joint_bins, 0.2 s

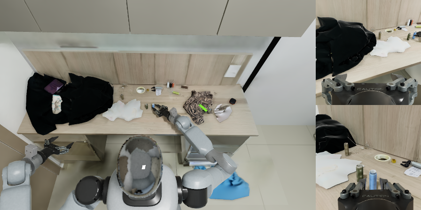R joints -26 51 -18 88 45 -15 -11, 640 -41 39, 69 64 -34, 68 -73 0, 33. L joints 137 -50 -113 -122 -59 30 45, 298 460 200, 77 -28 -58, -35 -94 -1, 101. Camera -137 -37 1195, 56 -2 -83, -1 -100 2

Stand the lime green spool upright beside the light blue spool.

128 127 129 130 129 127 128 85 128 128 128 128 128 128 128 255
